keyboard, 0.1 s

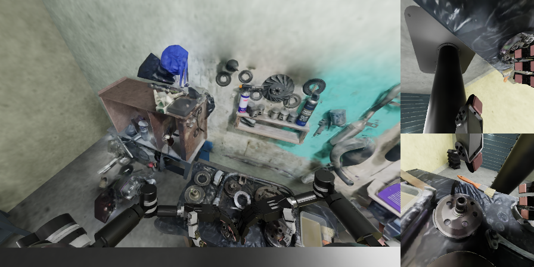R 321 845 179, -43 -5 -90, -54 82 21, 114, tips -36 85 166, 55 207 224, 55 235 200, 54 252 166. L 40 843 166, 55 -27 -79, -63 -75 -19, 114, tips -31 -93 162, 46 -215 210, 42 -241 185, 37 -257 151. Base. Camera 932, 0 71 71, 100 0 0

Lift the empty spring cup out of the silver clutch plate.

R> r1 x1 L> x1
